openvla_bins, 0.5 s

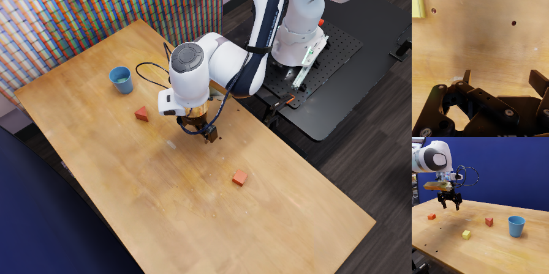R -29 -13 866, 3 44 90, 76 58 -30, 88. Camera 861, -1 -45 -89

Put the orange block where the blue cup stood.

173 166 116 128 117 107 255
